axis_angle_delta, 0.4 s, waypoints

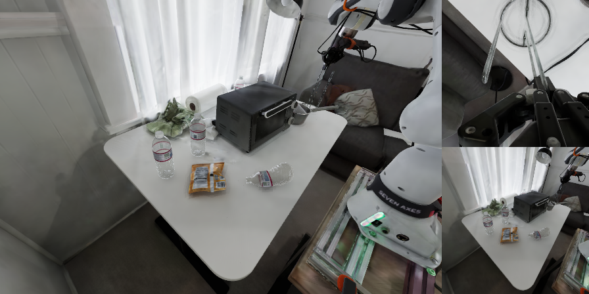R 486 -631 277, 18 -12 -98, 60 80 1, 5. Camera 134 559 539, 53 -56 -64, -69 -72 7

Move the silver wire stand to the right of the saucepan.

position: 0.3 0.3 -2.2; rotation: -0.74 -0.35 0.58 1.4; gripper: 0.0
